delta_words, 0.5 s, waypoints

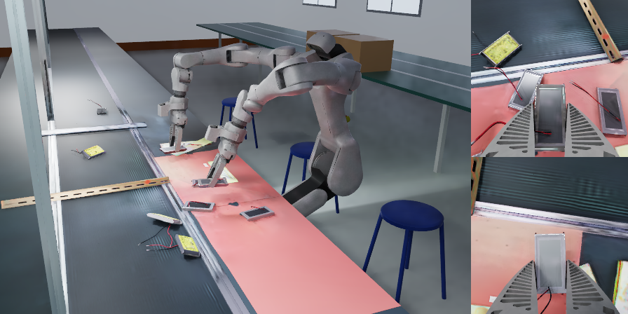R -287 745 2187, -13 99 -7, -49 0 87, 57. L -93 728 1738, -42 91 -5, -17 -3 98, 59. Camera 815, 0 34 94, 100 0 0

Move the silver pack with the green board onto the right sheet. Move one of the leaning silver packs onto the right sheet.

R left 4 down 28 away 10 cw 10 close 15 L left 27 down 46 away 16 tipnear 1 ccw 6 close 17
